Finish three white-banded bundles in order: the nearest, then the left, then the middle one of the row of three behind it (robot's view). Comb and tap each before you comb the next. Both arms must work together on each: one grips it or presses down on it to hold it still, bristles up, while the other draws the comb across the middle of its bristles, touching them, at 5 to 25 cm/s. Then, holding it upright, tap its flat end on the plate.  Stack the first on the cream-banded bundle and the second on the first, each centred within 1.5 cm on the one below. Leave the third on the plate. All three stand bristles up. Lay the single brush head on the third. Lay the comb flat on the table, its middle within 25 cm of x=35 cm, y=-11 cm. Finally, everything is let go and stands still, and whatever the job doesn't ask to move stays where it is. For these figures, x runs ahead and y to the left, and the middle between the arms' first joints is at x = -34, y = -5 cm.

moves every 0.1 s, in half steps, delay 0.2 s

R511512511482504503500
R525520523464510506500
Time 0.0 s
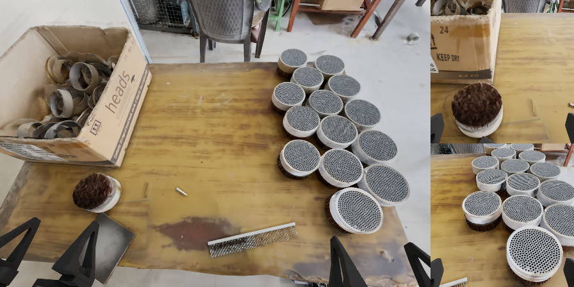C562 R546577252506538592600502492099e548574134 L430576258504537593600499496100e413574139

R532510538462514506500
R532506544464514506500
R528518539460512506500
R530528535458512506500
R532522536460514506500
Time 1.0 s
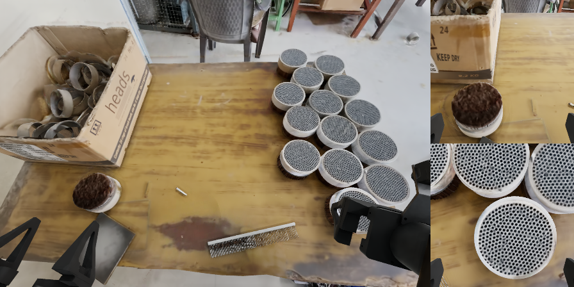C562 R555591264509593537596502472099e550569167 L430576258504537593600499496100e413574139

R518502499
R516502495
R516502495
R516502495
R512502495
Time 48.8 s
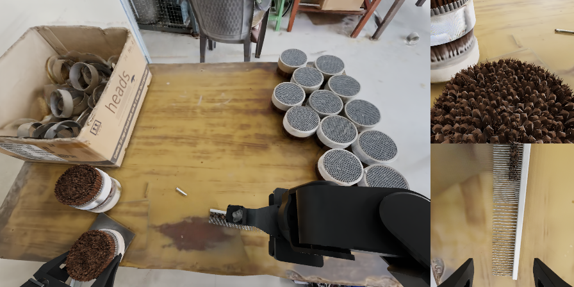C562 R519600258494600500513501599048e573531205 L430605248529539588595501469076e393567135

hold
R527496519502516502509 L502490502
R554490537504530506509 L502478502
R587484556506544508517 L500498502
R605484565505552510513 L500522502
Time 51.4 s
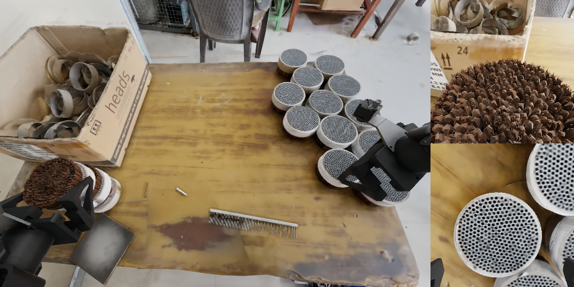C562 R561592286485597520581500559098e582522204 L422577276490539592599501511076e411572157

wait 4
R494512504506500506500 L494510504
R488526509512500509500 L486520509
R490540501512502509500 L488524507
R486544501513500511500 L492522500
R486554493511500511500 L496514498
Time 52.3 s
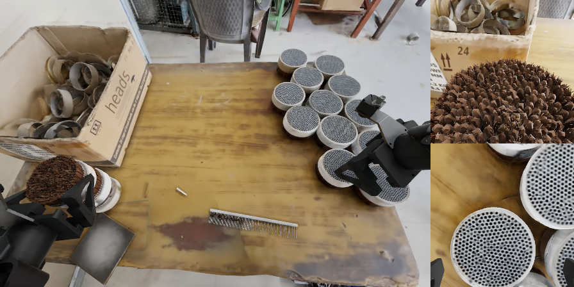C562 R559592291479593530581499559098e582523204 L421580277489539592599500511076e411572158

R490554493509502510500 L496512498
R493536490 L496508498
R497524486 L496506498
R499518488 L498506496
R499518488 L498504498
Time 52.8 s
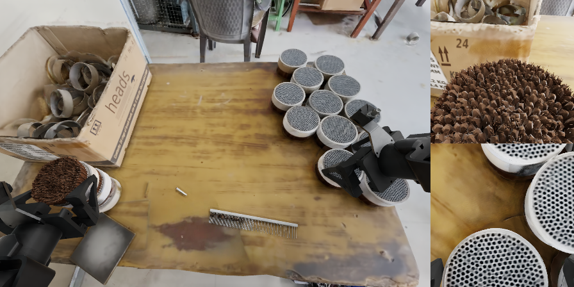C562 R557598292473588539582500558098e580525204 L421582278489538592599501511076e411572158

R499516488 L496504496
R499516488 L496504496
R499516488 L498504498
R497512490 L500504498
R500506494 L500504498
L500504498
R500494506 L500504498
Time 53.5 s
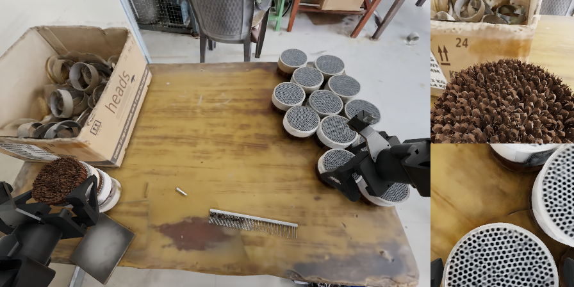C562 R557601290473589537581501558098e580526203 L421582278490538592599500511076e411572158

R500492506 L500504498
R500494504
R500496504
R500496502
hold
R500498500500500502461 L500500500500500502526
R500498502500500502461 L500500500500500502526
R502500502500500500475 L498500500500500500519
R502502500500500500486
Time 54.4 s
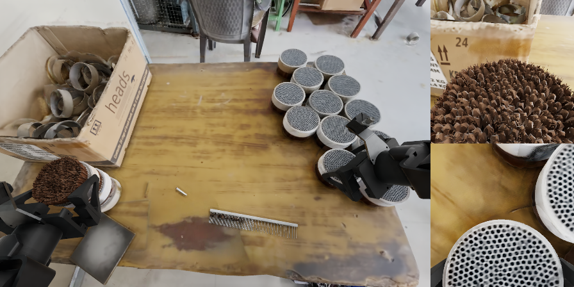C562 R557601290473589537581501558075e580526203 L421582278490539592599500511097e411572158

R502502498498500500486
R502502498498500500486
hold
R500492500 L501496486
R500480500 L503492472
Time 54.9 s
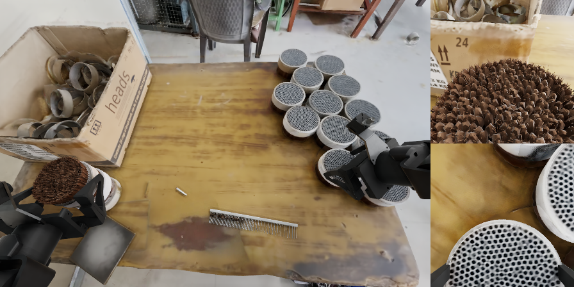C562 R557601290473589536581501559075e580526203 L421582278490539592599500511100e411572156

R498460502 L509486439
R492444506 L512474417
R472422497517498515490 L546468430495504478500
R443406489526498529490 L580464450488508455500
R412434470532494540490 L595452469491510446500
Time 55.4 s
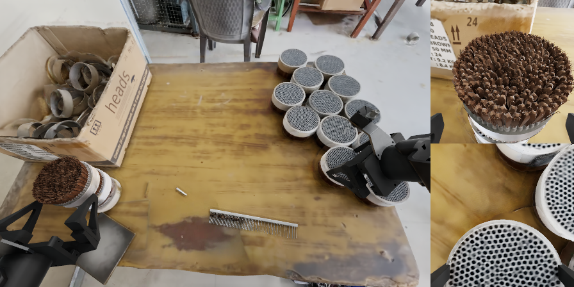C562 R556592290471588538583503556075e583528199 L423583264492546589599497511100e412574149

R394460465534494546490 L589452471491510446500
R396476457532494546490 L577462476487508449500
R396474459532494546490 L573468478485506451500
R400468465532496546490 L573470484487508449500e535502510
R394466465535496548490e464566454 L570468490487508447500e523502513
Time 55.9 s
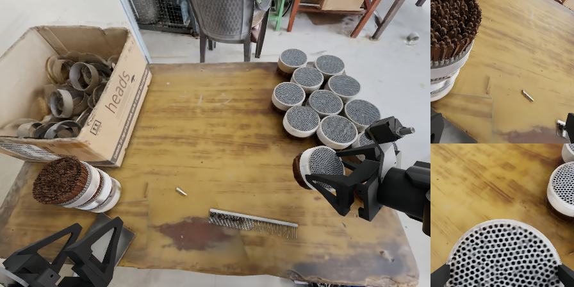C562 R535584282442557558578518560075e587539184 L445579256524556579588452507100e422575146

R388470462533496548490e452570458 L564470497488510453500
R392474459531496550490 L566466503489510450500
R400472461532496546490 L566474503485506447500
R406472467530500547490 L564482503483506449500e519500523
R410480469528498545490 L562492505481508449500e505498524
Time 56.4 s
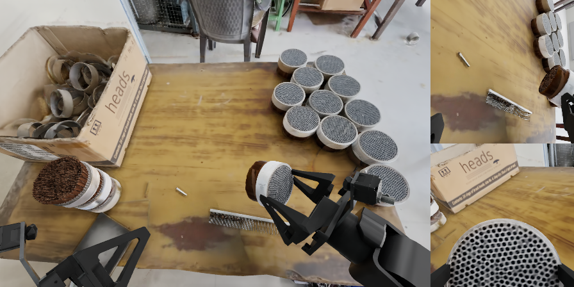C562 R510578273427508567566529569075e577553175 L463574253557548567556418511100e430576148

R416490468524498541490 L558496503482514457500
R455500484511500521490 L558494507481510451500
R484504493 L563492509481508447500
L577500520481510451500e522496533
R504494500 L580506540482508455500e509494550
